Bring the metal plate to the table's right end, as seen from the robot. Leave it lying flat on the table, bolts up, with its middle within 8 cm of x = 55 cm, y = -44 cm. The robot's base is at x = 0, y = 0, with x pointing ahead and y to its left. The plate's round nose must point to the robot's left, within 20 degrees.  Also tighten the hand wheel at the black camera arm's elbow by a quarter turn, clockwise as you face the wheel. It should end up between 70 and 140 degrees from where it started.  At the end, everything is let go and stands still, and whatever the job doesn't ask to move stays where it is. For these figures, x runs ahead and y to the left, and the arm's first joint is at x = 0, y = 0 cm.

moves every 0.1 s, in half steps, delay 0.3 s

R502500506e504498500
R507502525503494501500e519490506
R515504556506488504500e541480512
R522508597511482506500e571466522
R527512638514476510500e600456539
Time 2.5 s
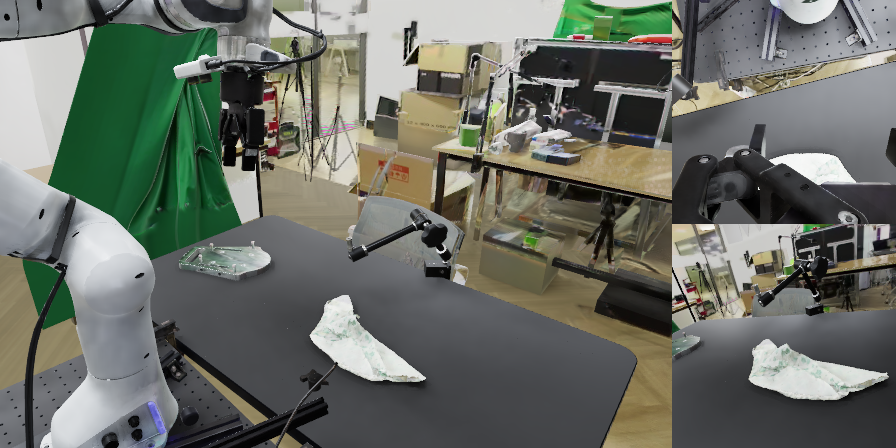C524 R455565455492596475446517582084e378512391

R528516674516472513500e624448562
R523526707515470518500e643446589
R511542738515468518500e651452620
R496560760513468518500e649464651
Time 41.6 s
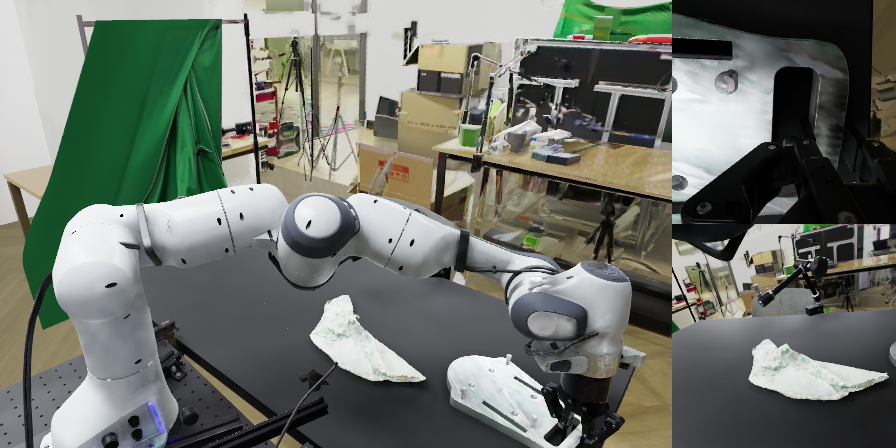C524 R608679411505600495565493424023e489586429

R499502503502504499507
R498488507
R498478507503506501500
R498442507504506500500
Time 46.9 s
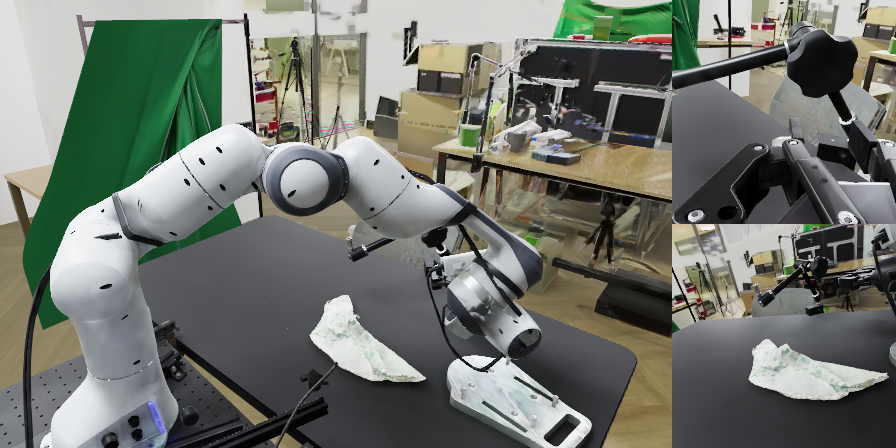C524 R565635508480506598598493521037e483559435

hold
R499502503
hold
hold
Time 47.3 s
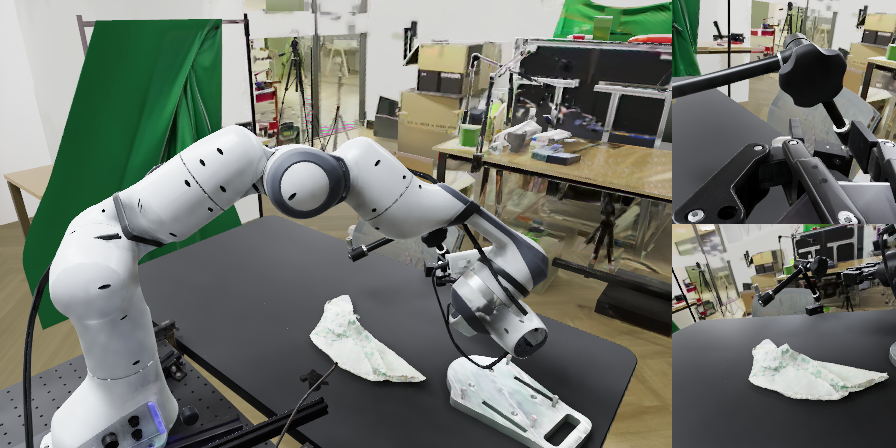C524 R566634507480504598598494521037e484559434

hold
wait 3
R499496509504498499540
R499494520506496500540
R497492531513492501540
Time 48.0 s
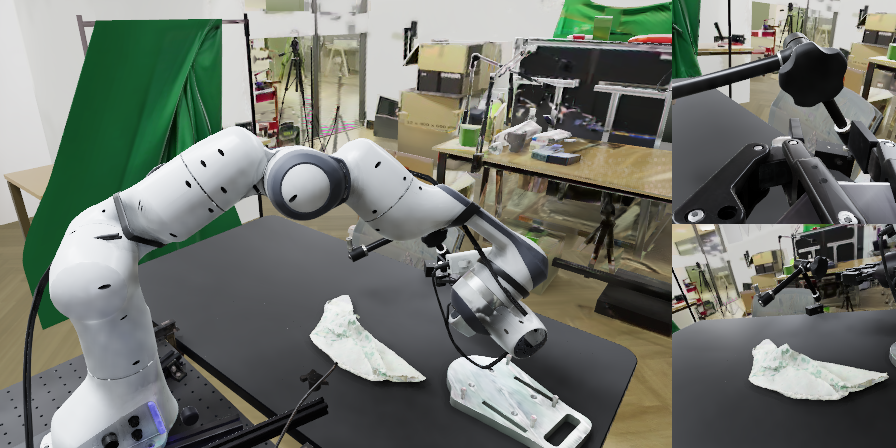C524 R566634508479504598598494521037e484560434

R498494539516490502536
R497496544520486503527
R500496545523484504519
R500496545525484503511
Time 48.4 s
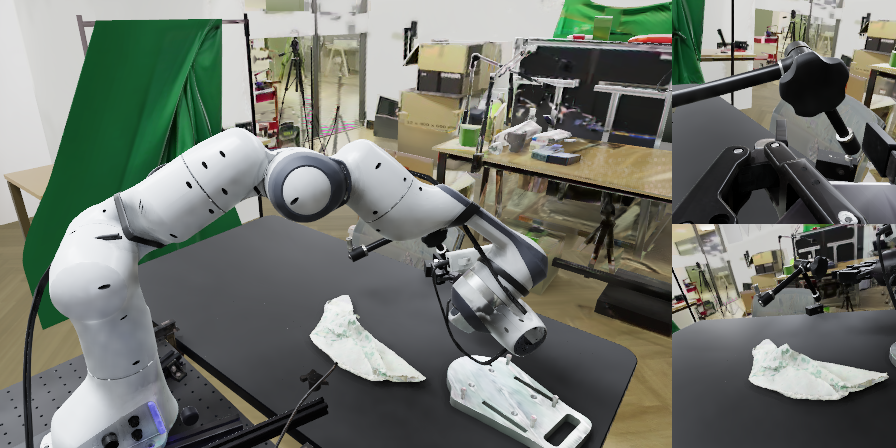C524 R565631511477500597597494523064e485563434

R500498545524484502500
R499500541522484502500
R498500539520486501500
R499500530513490499500
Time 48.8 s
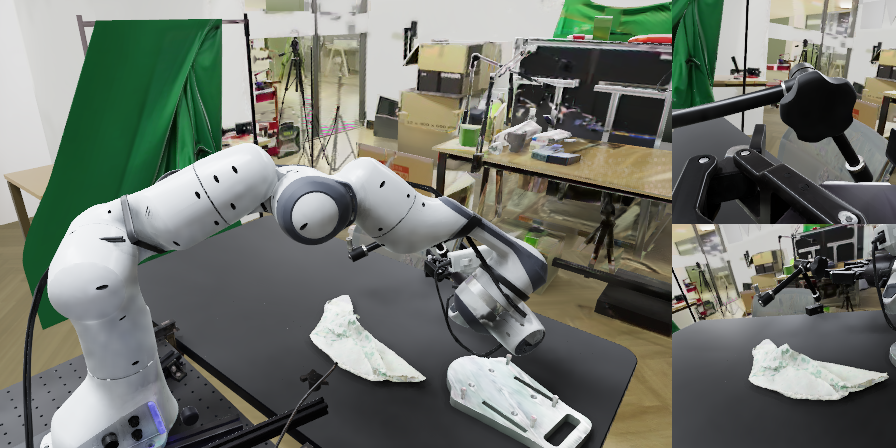C524 R564630518470488595595493529084e487572434

R500502522508492499500
R496500523504496499500
R492496529
R488494535
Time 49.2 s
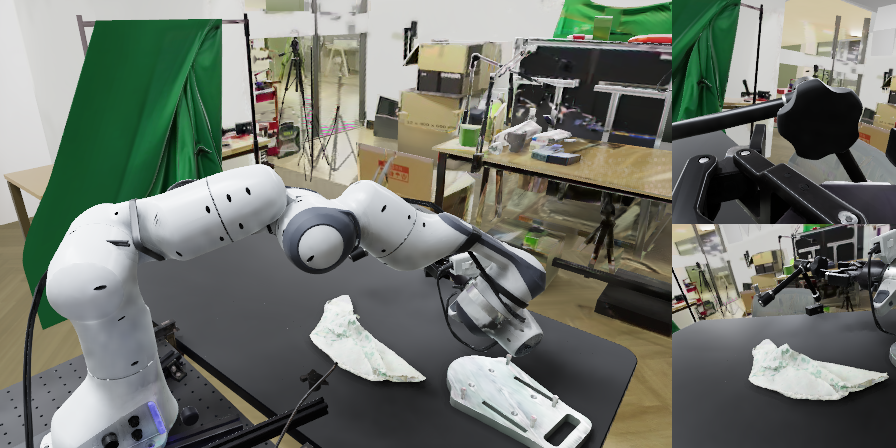C524 R563629523466480592594491533084e487581434

R487496539
R488498537
R490500536
R493500533
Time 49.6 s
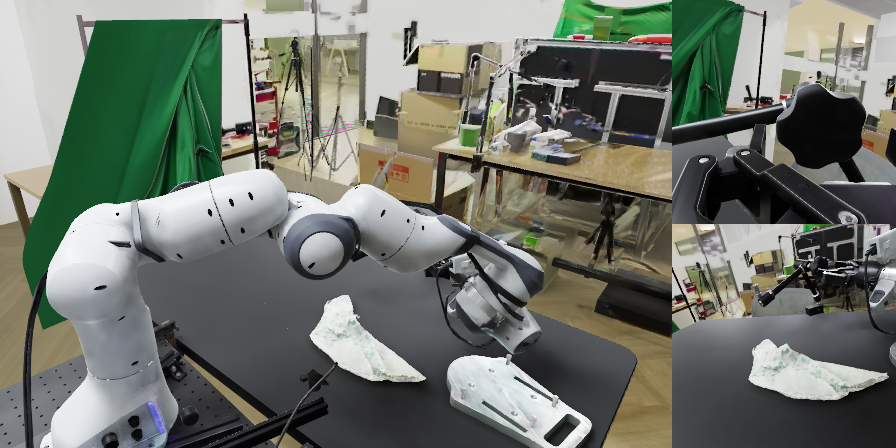C524 R562628526465478591594491534084e487583435

R493500533
R495502527
R496502529
R497502531495504498500
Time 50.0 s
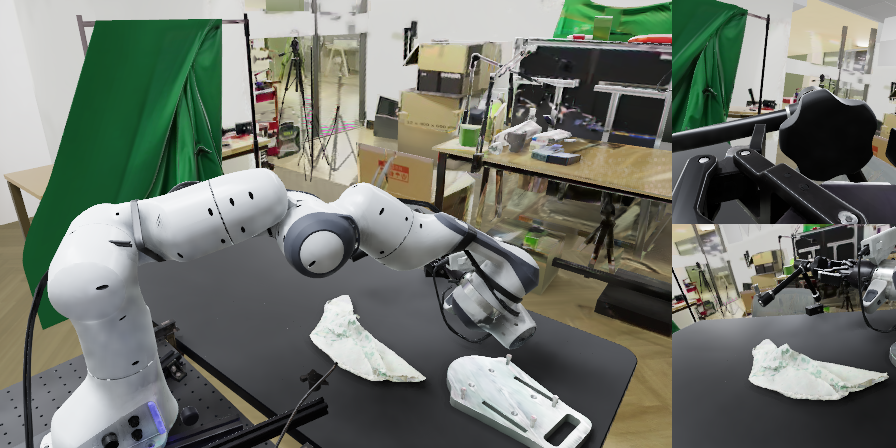C524 R560627528463477590593491535084e487583436

R497500531495504498500
R497502527495504498500
R498504522495504498500
R501504519495504498500
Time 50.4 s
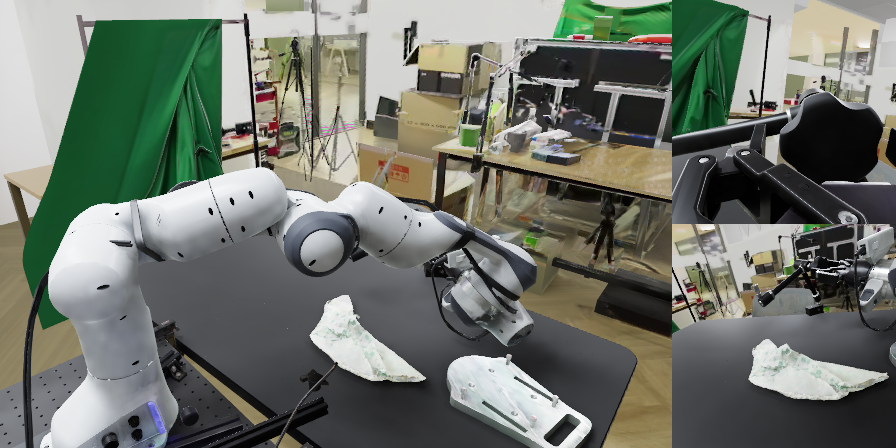C524 R560627530463477590593491536084e487583437

R502506516495504498500
R502506516495504498500
R502506516495504498500
R499504515495504498500
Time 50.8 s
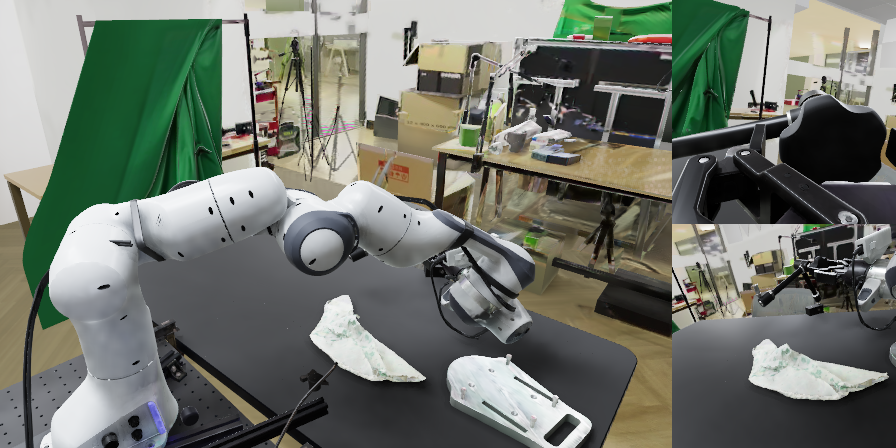C524 R559626531463477590593490536084e487583438

R498502511
R497502503
hold
R498502494
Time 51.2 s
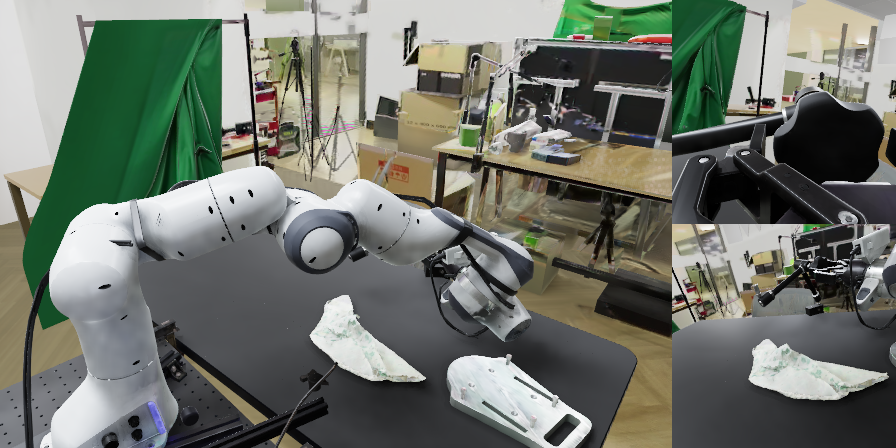C524 R560627533464479591593491535084e486582439

R500504494
R499502496
hold
hold
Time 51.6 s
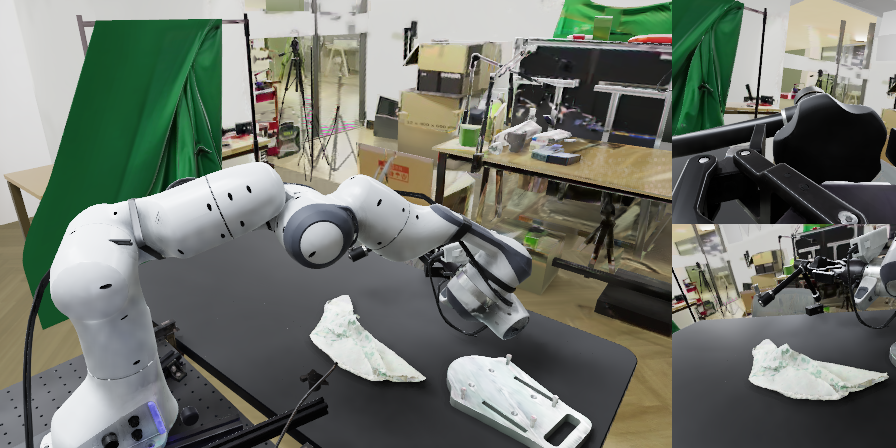C524 R560627533465479591594491534084e486581439

hold
hold
R498500501500498500460
R500500500500498500460
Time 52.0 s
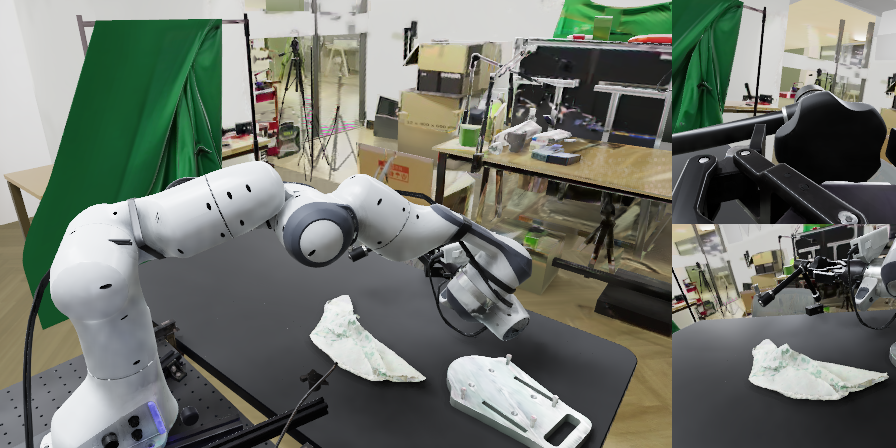C524 R560627533465480591594490534084e486580439

R500500500500498500460
R503500501501500502460
R503500501501500502460
R503500501501500502460
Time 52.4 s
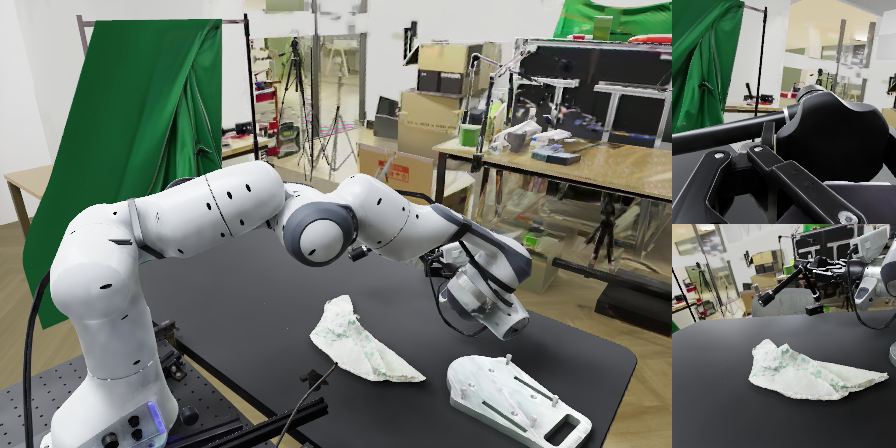C524 R559627533465480591594490534072e486580439

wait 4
R503500501494496519490
R503500501488492537490
R503500501474484568490
R503500501467478592490
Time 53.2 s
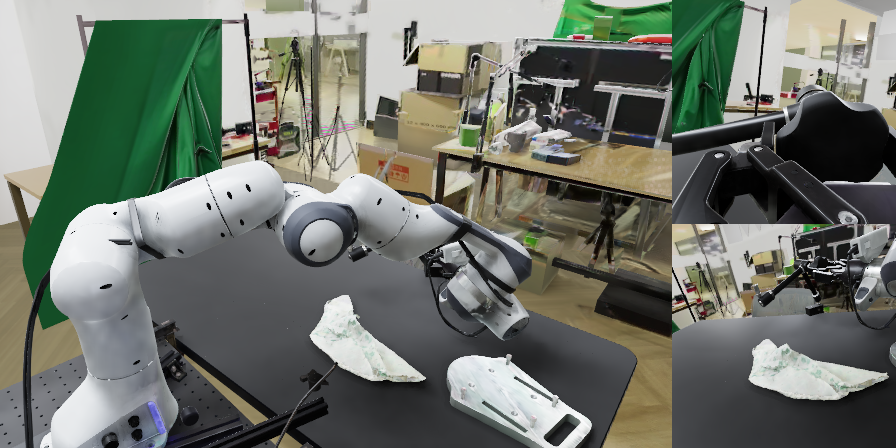C524 R559627533465480591594492535072e486580439

R503500501457474613490
R501500502455472622490
R500500500452470627490
R500502500451470630490
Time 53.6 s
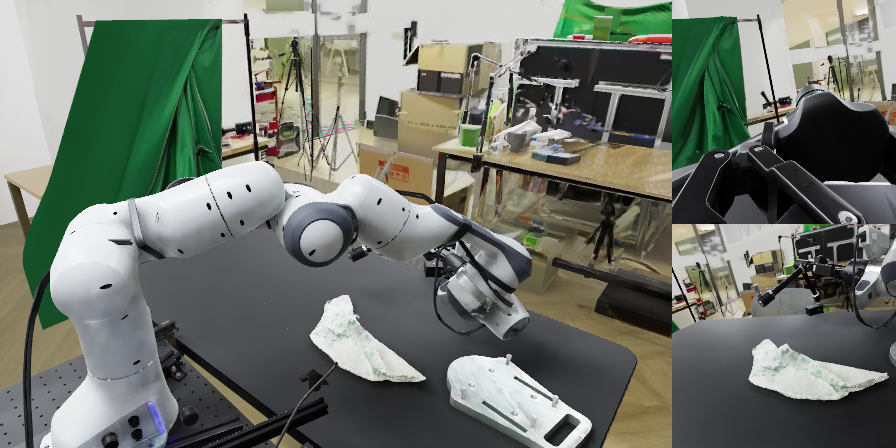C524 R560627533465479591584535541072e486580439

R500502500453470623490
R500502500455472618490
R498502501463476593490
R498502501470480573490
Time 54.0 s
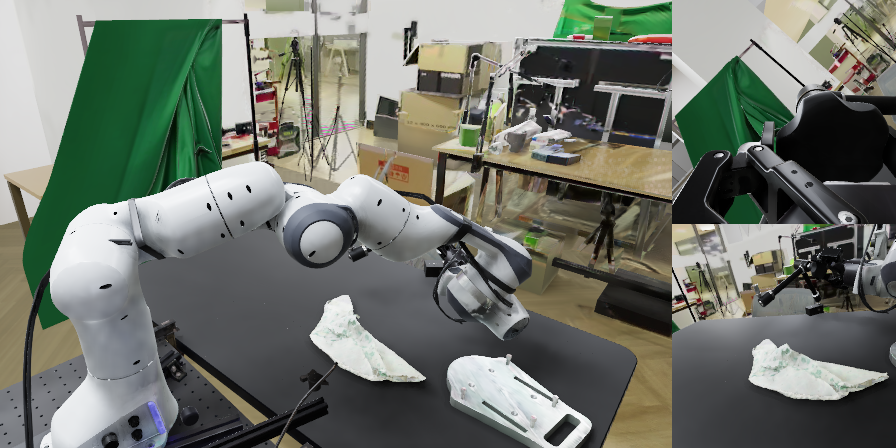C524 R560627533465479591537586534072e486581439

R497502499481486546490
R497502499490492523490
R497502499495494510490
R497502499497496503490
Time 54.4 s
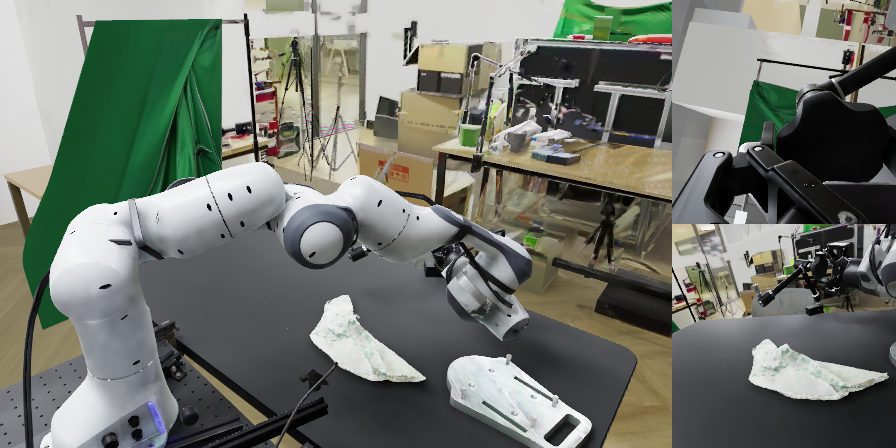C524 R560627533466478591495598521072e486581439

hold
hold
hold
hold
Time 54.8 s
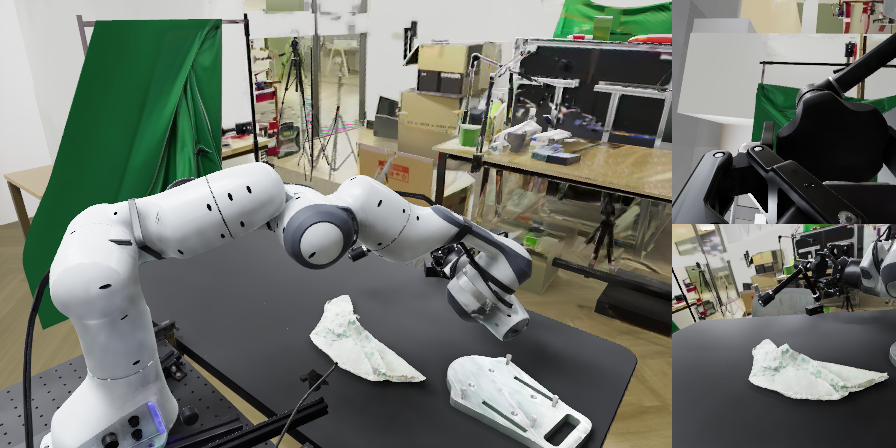C524 R560627533466478591490598519072e486581439

hold
hold
hold
hold
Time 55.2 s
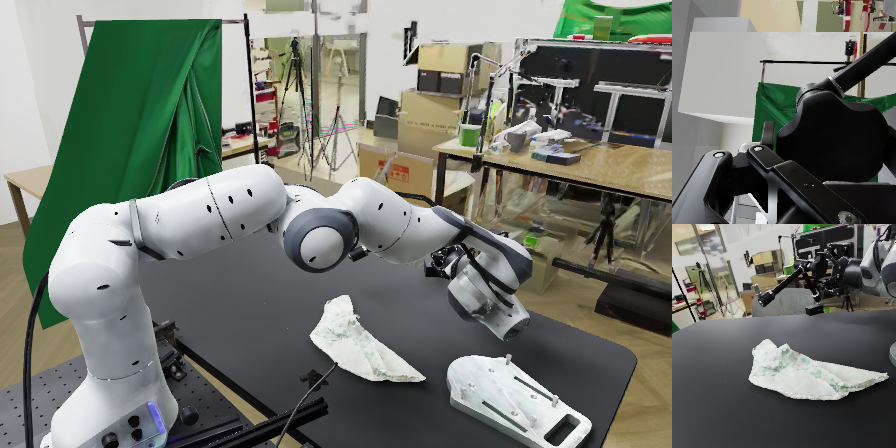C524 R560627533465478591490598519072e487581438

hold
R497502499497500499514
R497502499497500499512
R497502499497500499512
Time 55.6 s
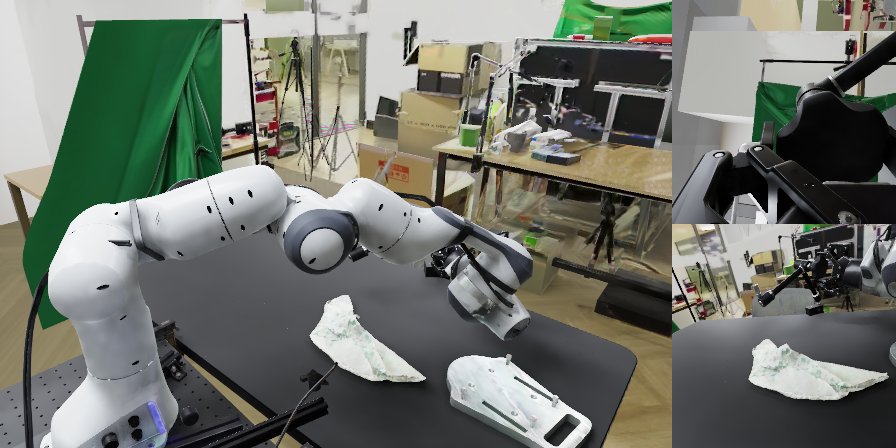C524 R560627533465478591490598519072e487582438

R501500497500500500506
R506500489
R511504479
R520508456
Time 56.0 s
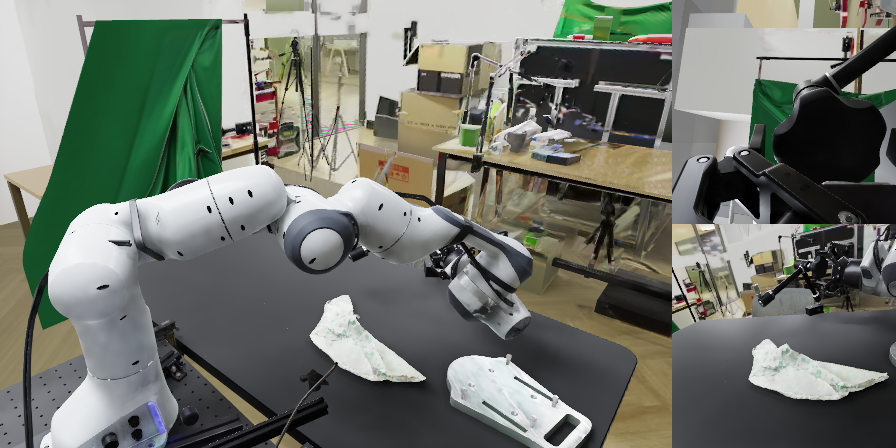C524 R559627533464480591490598518084e487582438

R524510444
R519510448
R513508450498502501500
R508508459494502500500
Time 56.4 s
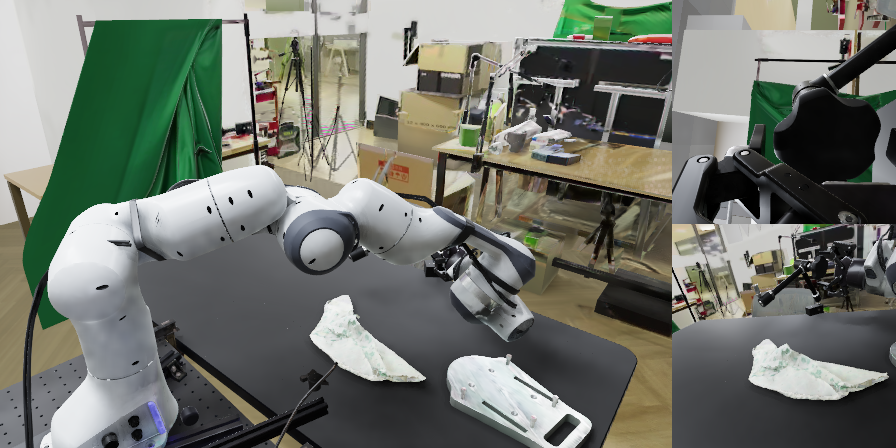C524 R562628530465481592491598517084e487582436

R504504464491504499500
R501498470491504499500
R500492472493504498500
R499492475493506498500
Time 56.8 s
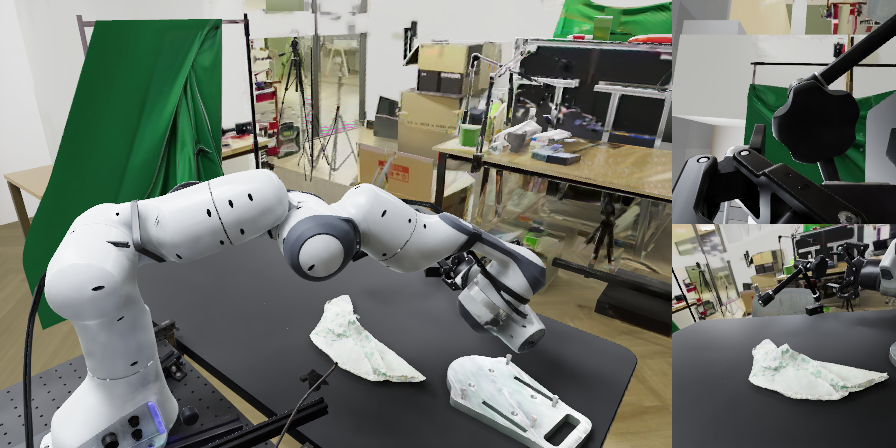C524 R565630523466484593492599514084e488582433

R500494477493506498500
R500496477493508498500
R500498478492508497500
R498498484495508498500
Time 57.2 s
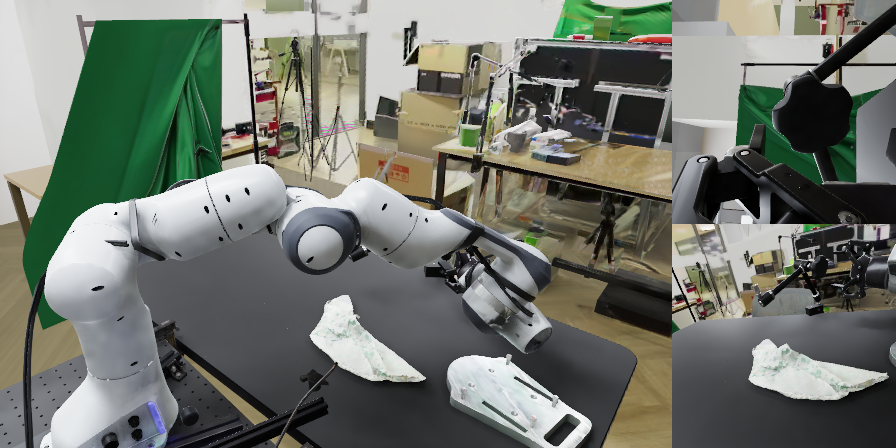C524 R565630519466488593492599510084e488579433

R496498491499506496500
R494498496501506497500
R495500498501506497500
R495502498501506497500
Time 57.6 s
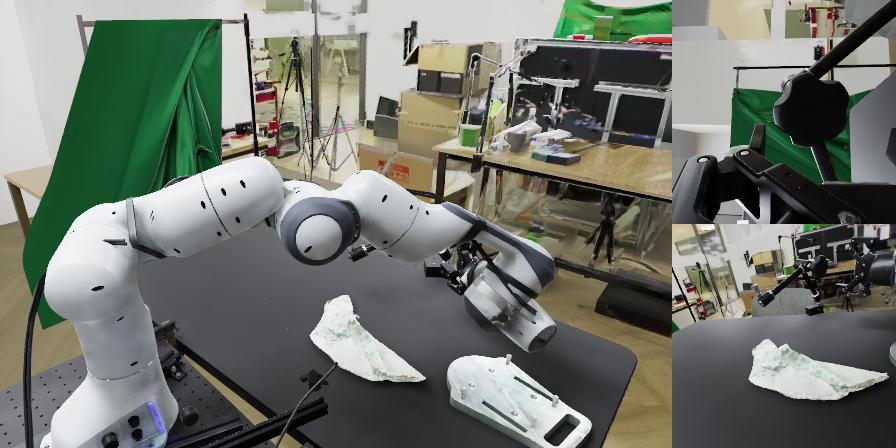C524 R566630517468492594493600506084e488576432

R496500500501504497500
R496498500
hold
hold
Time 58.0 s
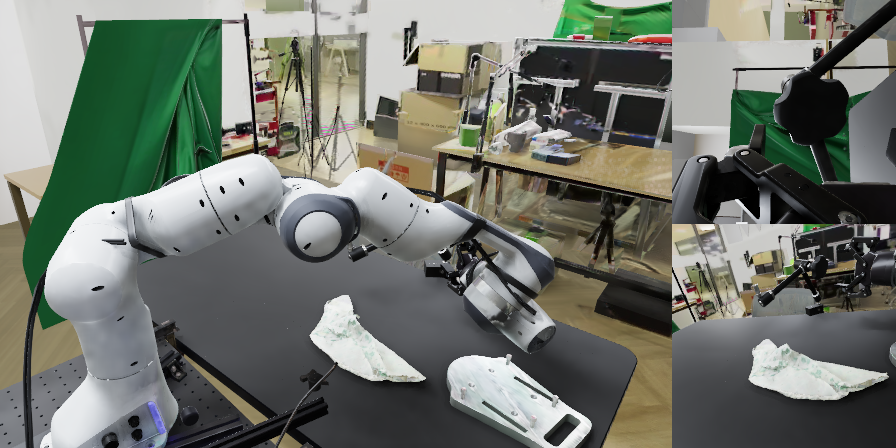C524 R566630516468492595493600507084e487574432

R499502503
hold
hold
hold
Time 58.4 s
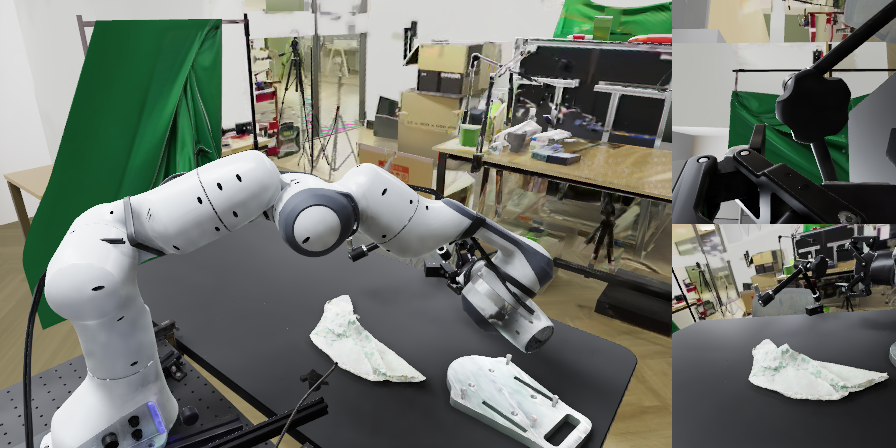C524 R565629516469492595494600507084e487572432

hold
hold
hold
hold
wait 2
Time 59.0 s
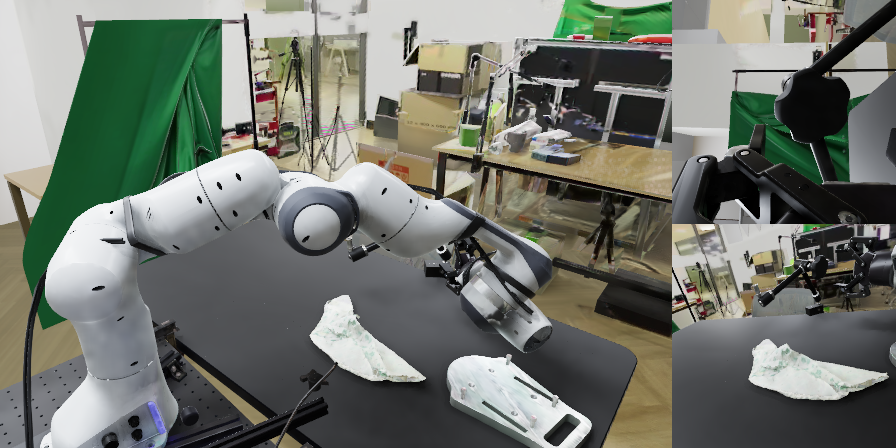C524 R565630516469492595494600507084e487572432

hold
hold
hold
hold
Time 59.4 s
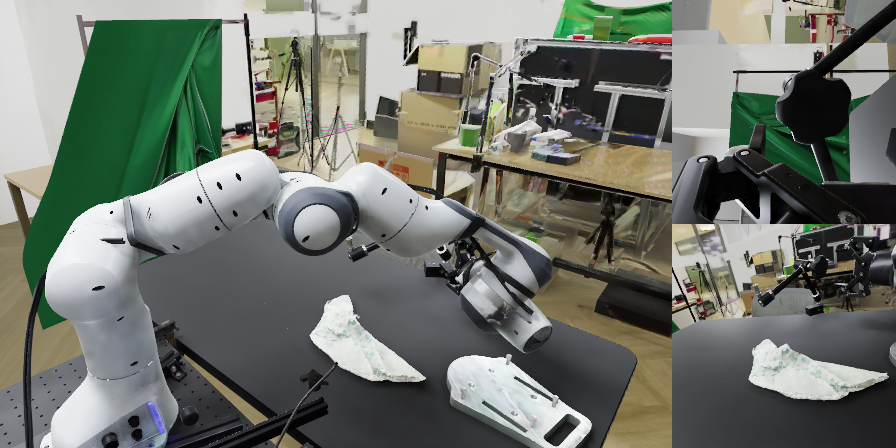C524 R565629516470491595494600507084e487572432

hold
hold
hold
hold
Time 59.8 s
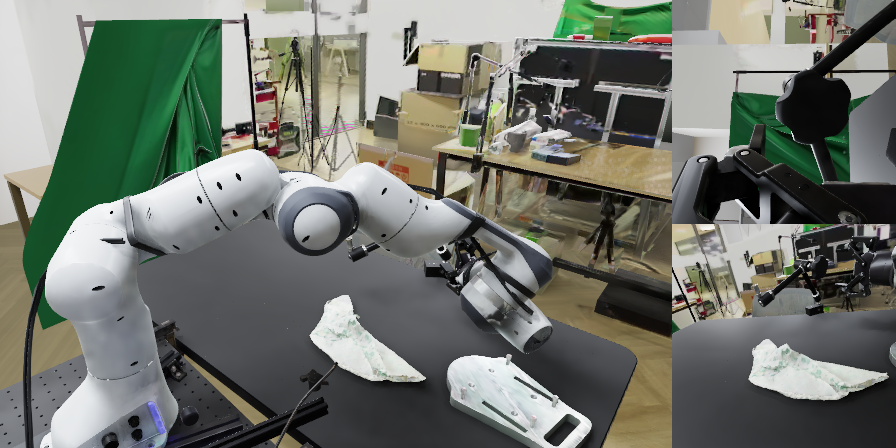C524 R565629516470491595494600507084e487572432

done
